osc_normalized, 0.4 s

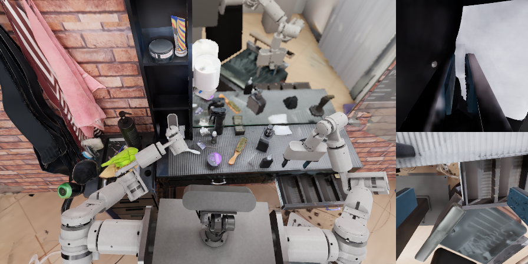R 405 -422 120, -1 0 -100, 0 -100 0, 94. L 653 189 46, 63 6 -78, -77 -12 -63, 8. Camera -128 48 1168, 56 1 -83, 3 -100 2

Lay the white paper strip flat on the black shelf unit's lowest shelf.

[0.000, 0.000, 0.000, 0.000, 0.000, 0.000, -1.00, 0.006, -0.009, -0.022, 0.022, 0.022, -0.032, 1.00]
